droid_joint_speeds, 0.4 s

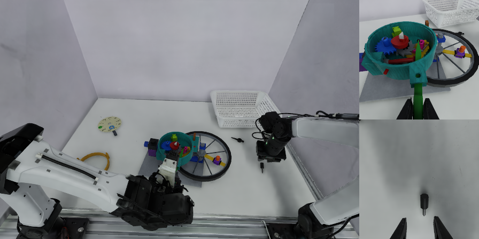R joints 13 86 50 -44 7 25, 272 -356 62, 18 -8 -98, -21 -98 4, 33. L joints -93 100 64 -28 -61 -61, 130 25 154, 86 -25 -44, -28 -96 -1, 10. Camera -174 11 666, 75 0 -66, 2 -100 2

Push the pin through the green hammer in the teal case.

[0.00, 0.00, 0.01, -0.02, -0.01, 0.00, 0.66, 0.00, 0.00, 0.00, 0.00, 0.00, 0.00, 1.00]
